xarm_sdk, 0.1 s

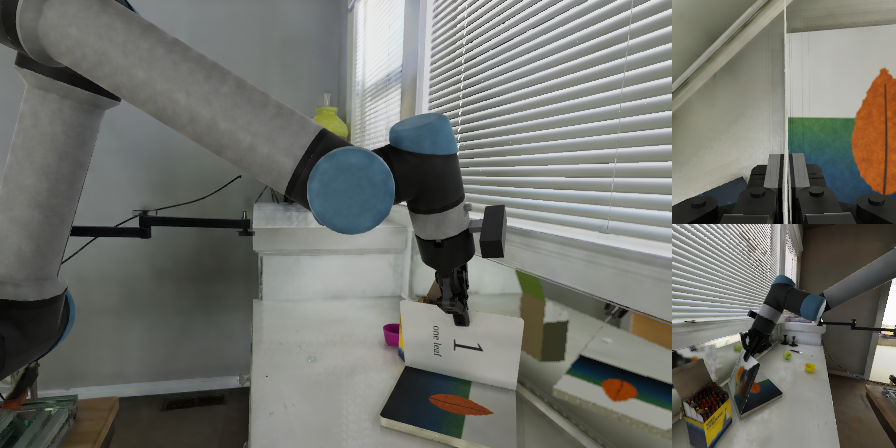R 683 12 153, 39 22 -90, -57 -71 -42, 3. Camera 347 -496 354, 26 96 -12, 97 -26 2
arm.set_servo_cartesian([683.3, 12.0, 153.4, -155.0, -8.7, -42.9])
arm.set_gripper_position(29)

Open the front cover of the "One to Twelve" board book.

arm.set_servo_cartesian([676.2, 4.1, 165.6, -159.3, -9.0, -36.9])
arm.set_gripper_position(4)
